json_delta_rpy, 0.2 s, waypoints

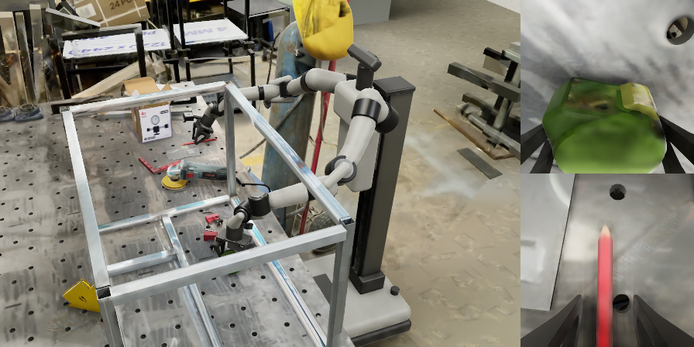R 509 -507 16, 55 -3 -84, -3 -100 2, 41. L 590 298 25, 15 15 -98, -73 68 -1, 77. Camera 933 1493 1217, -28 -77 -56, -94 34 0

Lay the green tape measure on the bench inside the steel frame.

{"right": {"position": {"x": 0.8, "y": 2.0, "z": -4.6}, "rotation": {"roll": 0.3, "pitch": 0.0, "yaw": 0.2}, "grip": 0.00}, "left": {"position": {"x": -1.0, "y": 0.3, "z": -2.8}, "rotation": {"roll": -0.3, "pitch": 0.1, "yaw": -0.3}, "grip": 1.00}}
